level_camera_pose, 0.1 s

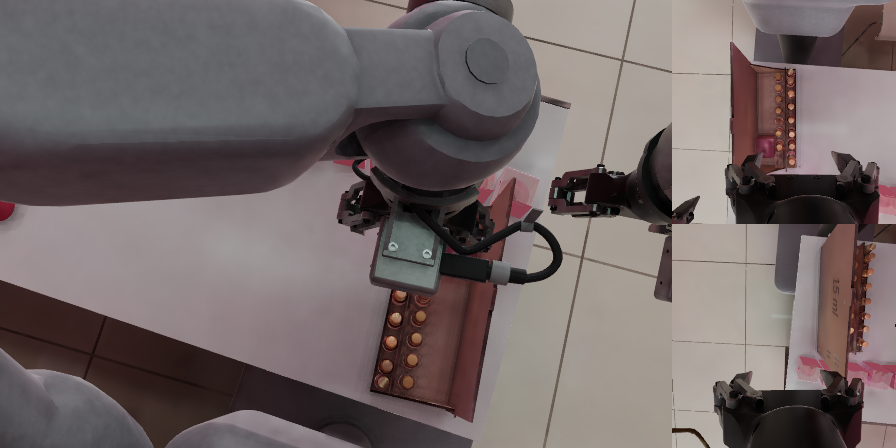R 245 623 144, 6 100 8, -98 4 21, 87. L 59 622 124, 2 100 -6, -98 4 21, 87. Camera 850, -2 98 22, 100 2 0
R561656286506600508402504521087 L515655281502600494402504521087

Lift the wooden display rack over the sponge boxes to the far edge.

R561656294504600503402503521087 L514656273502600496402503521088
